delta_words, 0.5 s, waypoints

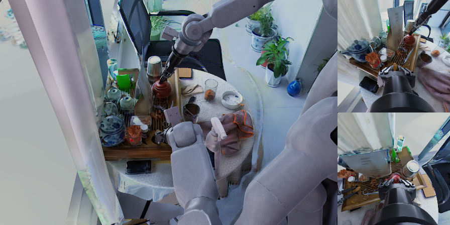R -30 839 952, -41 91 10, 23 0 97, 24. L -31 900 720, -29 72 64, 91 -1 42, 21. Camera 974, 0 74 68, 100 0 0

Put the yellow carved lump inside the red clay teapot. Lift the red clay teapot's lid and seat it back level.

R right 1 down 1 close 24 L left 1 near 1 tipaway 0 close 10
